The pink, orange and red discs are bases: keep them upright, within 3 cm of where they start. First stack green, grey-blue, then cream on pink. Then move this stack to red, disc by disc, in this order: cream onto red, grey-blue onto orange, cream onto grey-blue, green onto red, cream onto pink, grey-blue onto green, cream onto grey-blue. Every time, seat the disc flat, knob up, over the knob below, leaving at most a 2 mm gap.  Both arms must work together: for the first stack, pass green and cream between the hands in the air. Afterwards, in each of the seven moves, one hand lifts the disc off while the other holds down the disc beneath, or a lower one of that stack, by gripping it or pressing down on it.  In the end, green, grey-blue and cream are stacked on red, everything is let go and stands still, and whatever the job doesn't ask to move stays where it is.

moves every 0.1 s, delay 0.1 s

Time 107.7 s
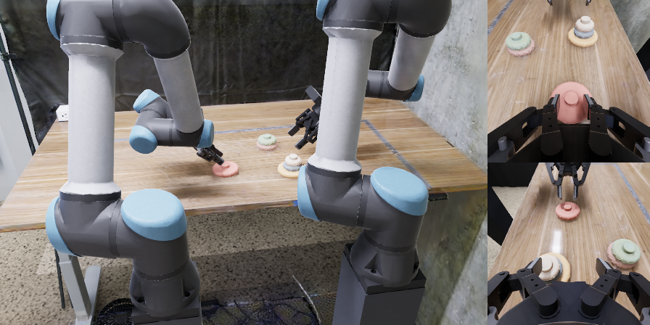C530 R536657547430571491487499599084 L480665535570571509513500401037

R452545595
R454543580
R463534557
R475524534
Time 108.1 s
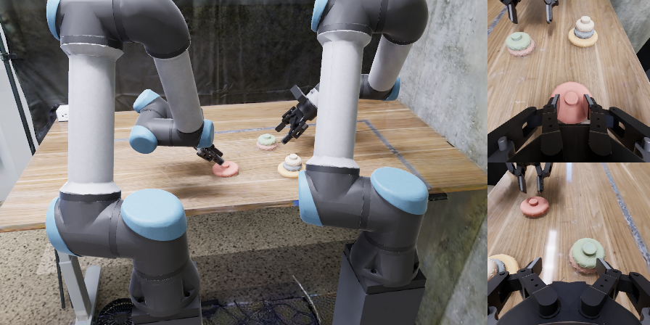C530 R527665570430571491487499599084 L480665535570571510513500401037

R485515517
R492509508
R495506503
R497504500
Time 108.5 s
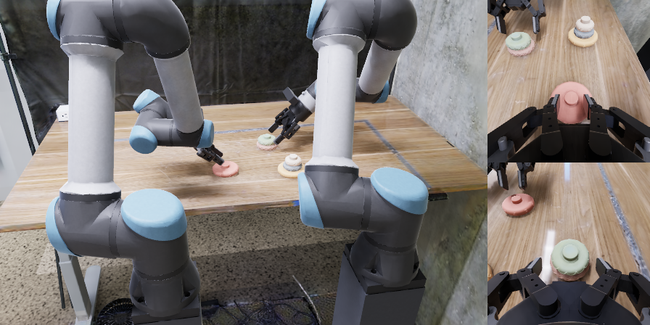C530 R523669577430571491487499599084 L480665535570571510513500401037

R499502499
hold
hold
R501499499
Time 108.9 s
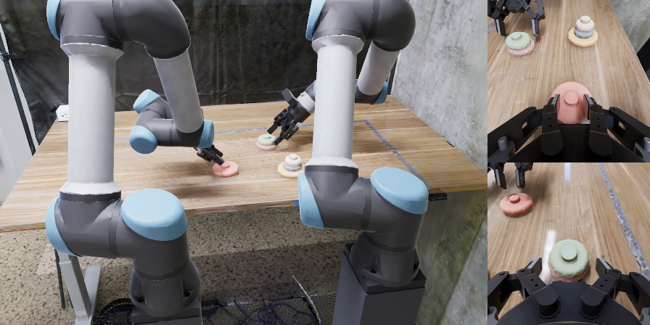C530 R522670577430571490486500599084 L480665535570571509513500401037

R501499499
R501499499
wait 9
L504499507
L515498525
L531496550
L551494575
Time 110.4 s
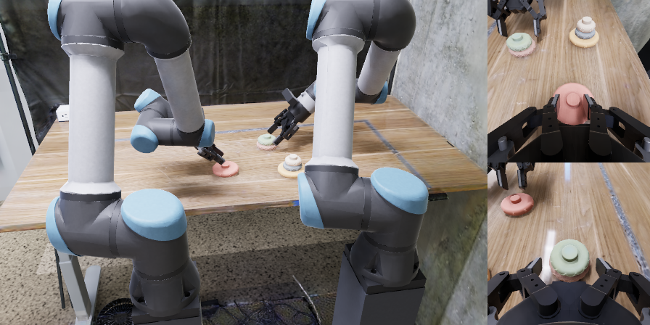C530 R522670577430571490486500599084 L481664537570571510513500401037

L571492594
L586490602
L571492580
L574492574
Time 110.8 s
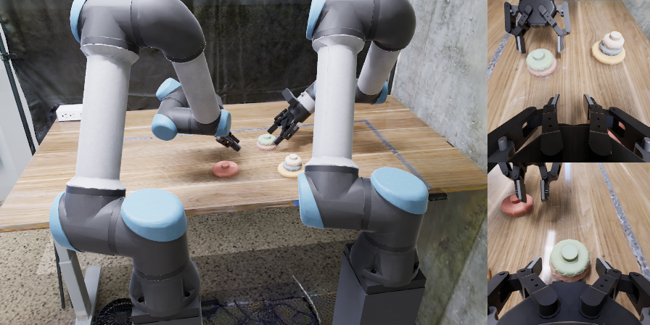C530 R522670577430571490486500599084 L496663557570571510513500401037

L569493563
L559494551
L543496535
L527498521
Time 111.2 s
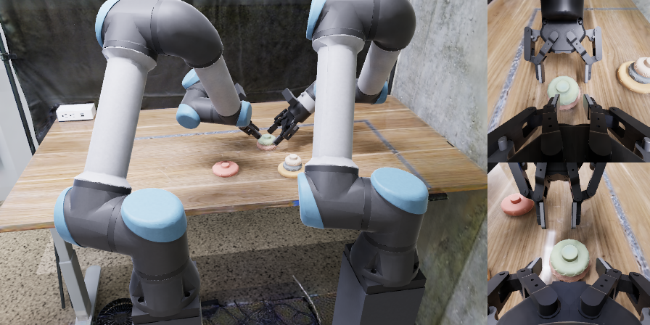C530 R522670577430571490486500599084 L513661572570571510513500401037

L514499511
L507500505
L503500502
hold
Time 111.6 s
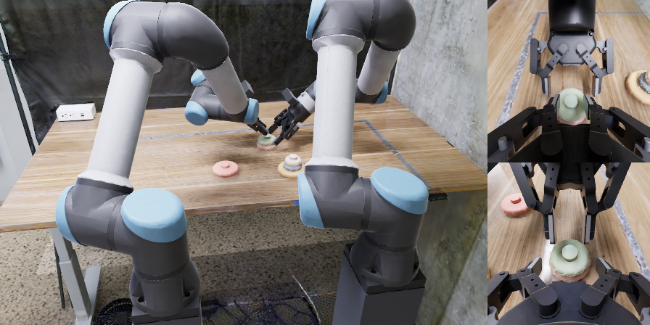C530 R522670577430571490486500599084 L518660576570571510513500401037

hold
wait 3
R500504500
R500507500
R500508500
